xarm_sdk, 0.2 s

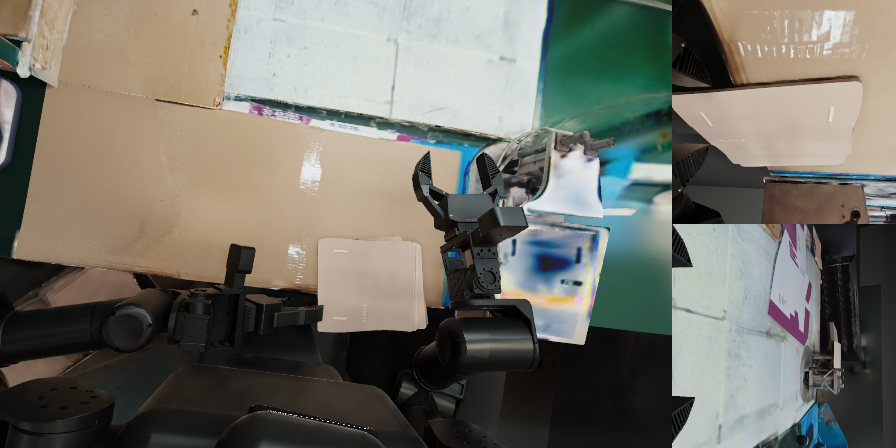R 472 -216 196, 93 18 -31, 19 -98 -2, 94. L 134 -47 41, 8 -85 -53, 2 -53 85, 49. Camera 292 49 808, 3 -15 -99, 18 -97 15
right.set_servo_cartesian([472.5, -215.5, 196.0, -176.3, -72.2, 7.3])
right.set_gripper_position(850)
left.set_servo_cartesian([134.4, -47.0, 41.0, 121.8, -1.2, 4.4])
left.set_gripper_position(438)

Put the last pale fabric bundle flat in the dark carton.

left.set_servo_cartesian([126.9, -52.5, 17.1, 118.7, -0.3, 3.9])
left.set_gripper_position(440)
